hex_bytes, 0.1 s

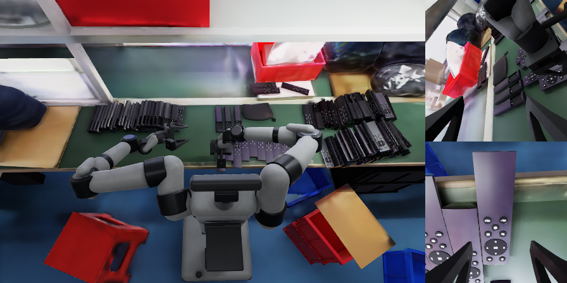R 51 1126 509, -1 100 6, -100 -1 1, 57. L -109 953 526, 94 20 29, 2 79 -62, 63. Camera 1194, 1 89 45, 100 -1 0

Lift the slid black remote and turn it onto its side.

81180180F7FE8168015AC8008008008008008004B4
